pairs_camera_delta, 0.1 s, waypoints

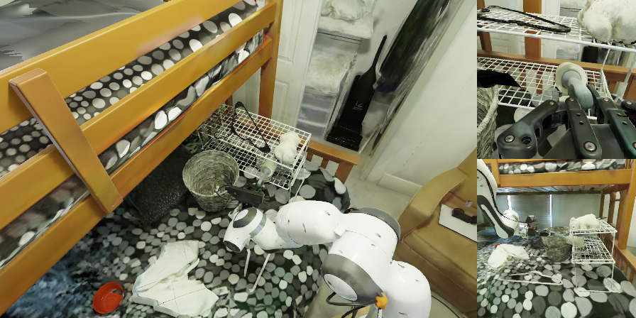R 98 109 1126, 35 -60 72, 94 21 -29, 19. Camera 1213, 0 -67 -74

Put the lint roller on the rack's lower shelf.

position x=+30 y=-2 z=+42 rotation rx=+5.6 ry=+2.4 rz=+0.7 grip=-19
